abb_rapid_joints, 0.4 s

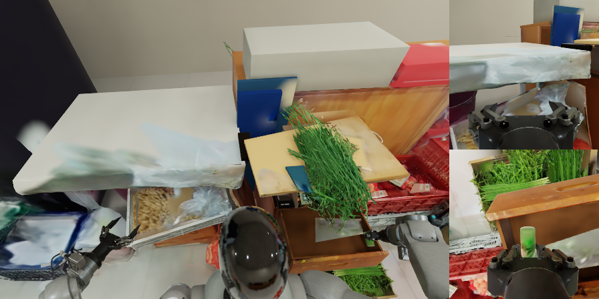R joints -25 -60 -31 117 -72 40 22, 222 -572 564, 34 -7 -94, 18 98 -1, 30. L joints 125 -54 -122 -120 -67 33 56, 307 446 695, 88 -40 -25, -41 -91 1, 97. Camera -117 50 1527, 69 -2 -72, -6 -100 -3
T_ROB_R: MoveAbsJ [-25.1,-59.7,-30.9,117.0,-72.3,39.6,21.8], vmax, fine, tool0;
T_ROB_R: g_MoveTo 30.0;
T_ROB_L: MoveAbsJ [124.6,-53.8,-122.2,-120.3,-66.5,33.3,56.2], vmax, fine, tool0;
T_ROB_L: g_MoveTo 96.6;

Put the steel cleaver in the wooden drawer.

T_ROB_R: MoveAbsJ [-38.7,-46.4,-30.4,110.9,-67.9,35.5,26.9], vmax, fine, tool0;
T_ROB_R: g_MoveTo 0.0;
